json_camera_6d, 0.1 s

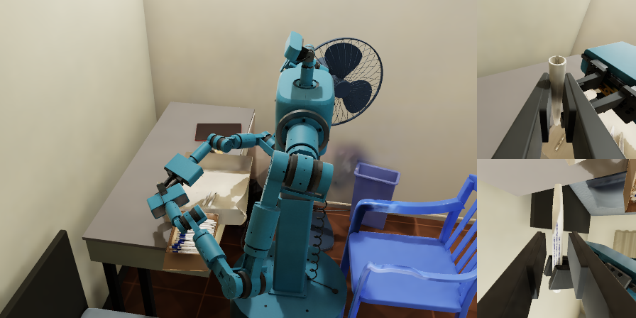R -295 121 1843, -63 68 -39, 76 42 -49, 20. L -306 111 1811, -37 -41 84, 88 -45 17, 9. Camera 1290, 0 -83 -56
{"right": {"position": [-0.295, 0.121, 1.843], "rotation": [0.170, 0.604, 0.779, 0.760, 0.423, -0.494], "gripper": 0.020}, "left": {"position": [-0.306, 0.111, 1.811], "rotation": [-0.305, -0.797, -0.520, 0.878, -0.447, 0.169], "gripper": 0.009}}

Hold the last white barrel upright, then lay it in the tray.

{"right": {"position": [-0.285, 0.109, 1.848], "rotation": [0.173, 0.606, 0.776, 0.758, 0.421, -0.498], "gripper": 0.018}, "left": {"position": [-0.306, 0.110, 1.811], "rotation": [-0.305, -0.797, -0.521, 0.878, -0.447, 0.170], "gripper": 0.000}}
